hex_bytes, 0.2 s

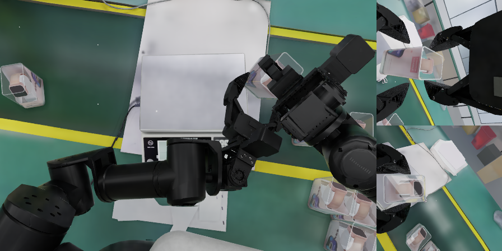R 200 710 264, 7 84 54, 74 32 -59, 67. L 180 755 264, 41 19 89, 84 29 -45, 91. Camera 1008, 0 98 21, 100 0 0

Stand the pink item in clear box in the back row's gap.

7F27F8803800800800B7C8A07D66637F880C7F0005
